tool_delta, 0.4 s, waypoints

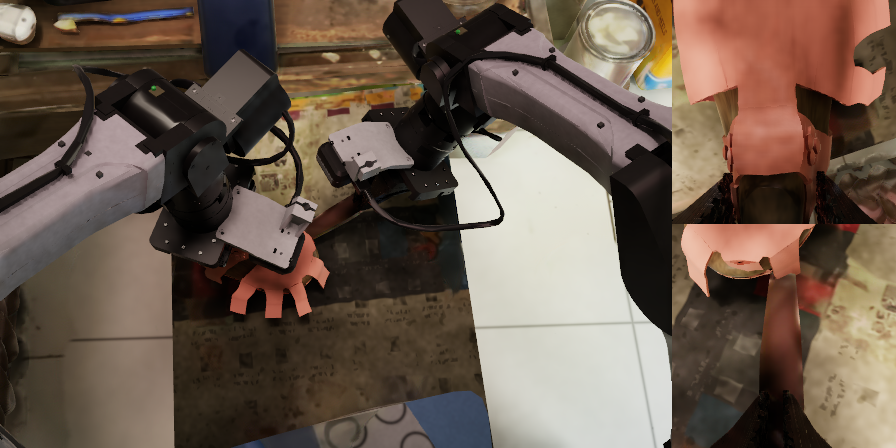R 13 809 294, -53 79 -31, -47 3 88, 9. L -138 771 244, -1 100 -1, -33 -1 -95, 39. Camera 860, -2 95 31, 100 2 0

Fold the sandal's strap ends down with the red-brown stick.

R512502507499501495491 L496499502499500501461
